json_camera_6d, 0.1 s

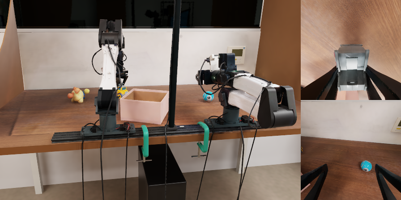R 267 -115 1185, -26 -14 96, 96 -12 25, 93. L -170 -65 1315, -1 97 25, 55 -20 81, 44. Camera 422, 0 -95 -30
{"right": {"position": [0.267, -0.115, 1.185], "rotation": [-0.077, -0.984, -0.161, 0.962, -0.116, 0.247], "gripper": 0.093}, "left": {"position": [-0.170, -0.065, 1.315], "rotation": [-0.837, -0.140, 0.530, 0.548, -0.204, 0.811], "gripper": 0.044}}

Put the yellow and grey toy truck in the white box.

{"right": {"position": [0.267, -0.115, 1.185], "rotation": [-0.077, -0.984, -0.162, 0.962, -0.116, 0.247], "gripper": 0.093}, "left": {"position": [-0.159, -0.140, 1.284], "rotation": [-0.780, -0.191, 0.596, 0.626, -0.227, 0.746], "gripper": 0.000}}
